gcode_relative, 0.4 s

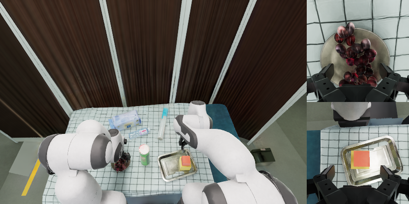R 280 -237 219, -34 2 -94, 6 100 0, 85. L 306 220 30, -12 1 -99, -15 -99 0, 85. Camera -114 8 1139, 65 -3 -76, -6 -100 0

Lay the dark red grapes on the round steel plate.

T1 G91 G1 X0.0 Y0.0 Z0.0 A0.0 B0.0 C0.0 S84.9
T2 G91 G1 X7.8 Y-1.0 Z35.3 A0.0 B0.0 C0.0 S85.0
